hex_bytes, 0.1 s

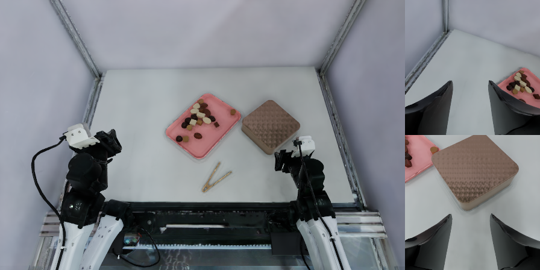R 281 825 396, -10 28 95, 100 2 10, 54. L -330 653 386, -23 5 97, 95 -21 23, 53. Camera 957, -3 87 50, 100 3 0

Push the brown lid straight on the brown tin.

800800800800800800653800800800800800800672
